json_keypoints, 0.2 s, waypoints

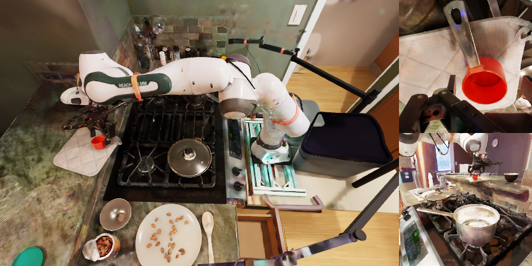R 768 179 215, 17 40 -90, -91 42 2, 80. Camera 335 584 878, 3 -57 -82, -100 -6 0
{"arm": {"points": [748.6, 130.6, 323.5, 813.8, 157.5, 214.3, 723.2, 199.9, 216.5]}}

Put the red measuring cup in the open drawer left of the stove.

{"arm": {"points": [752.4, 133.3, 319.9, 820.1, 155.6, 211.1, 731.0, 201.3, 211.2]}}
